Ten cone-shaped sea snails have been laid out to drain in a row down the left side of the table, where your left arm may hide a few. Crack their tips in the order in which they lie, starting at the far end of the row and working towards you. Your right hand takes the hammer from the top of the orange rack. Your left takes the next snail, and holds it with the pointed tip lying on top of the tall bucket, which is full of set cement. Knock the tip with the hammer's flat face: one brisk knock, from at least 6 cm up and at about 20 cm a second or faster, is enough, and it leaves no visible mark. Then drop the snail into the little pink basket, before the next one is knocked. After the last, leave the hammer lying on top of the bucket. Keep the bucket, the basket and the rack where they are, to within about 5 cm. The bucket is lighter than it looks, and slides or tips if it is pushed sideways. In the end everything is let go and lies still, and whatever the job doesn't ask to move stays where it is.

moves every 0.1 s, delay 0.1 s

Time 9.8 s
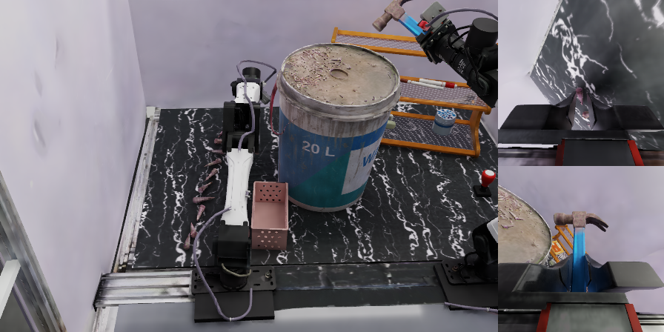C540 R603634533451489586565430528025 L486746591476581553569553451024

R463480440536491472490 L496505500499499500495
R462482440537491475490 L498504499499499500479
R462485441537491477490 L499504498499499500481
R466490451533494481490 L499503497498499500486
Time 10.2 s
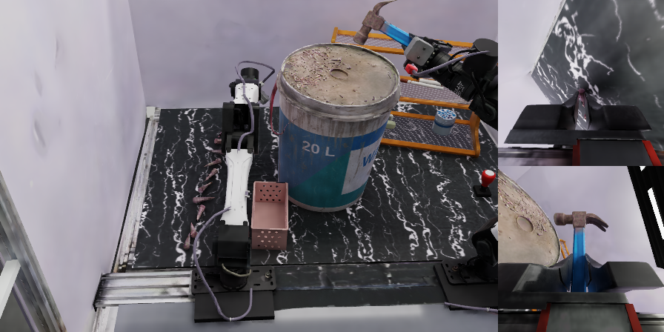C540 R588629512432478570541409511025 L485747592475580554569554452014

R470494460528495485490 L499504497498499499487
R481498477520499490490 L500504497498499499487
R490501488513502494490 L500504496
R497502496508503497490 L500503496
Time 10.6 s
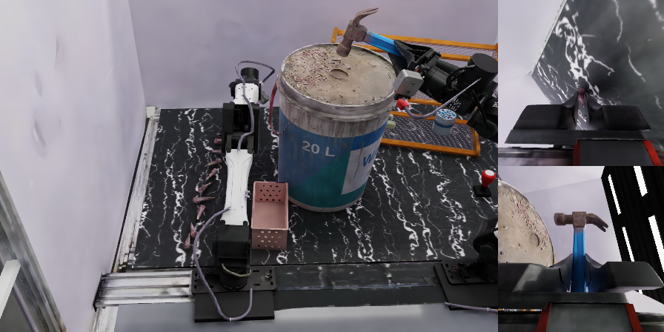C540 R578626499422473556527404491025 L484747592475580554569554452014

R499504500505504499490 L499503496
R499506500502503499490 L499503496
R498507500 L500503496
R498508500 L500503496
